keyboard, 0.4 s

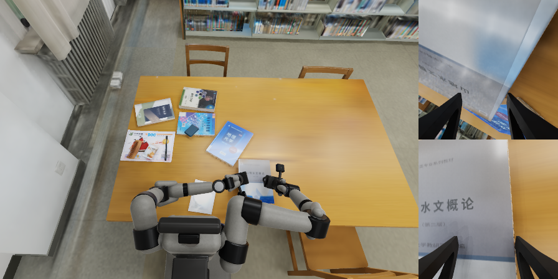R 369 1218 467, -21 81 54, 95 30 -7, 57. L 213 1210 477, 37 82 44, -90 44 -6, 46. Camera 1287, 2 85 52, 100 -2 0

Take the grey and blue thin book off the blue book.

R> d7 f14 s41 q1 x1 L> d7 f14 s42 q1 x1
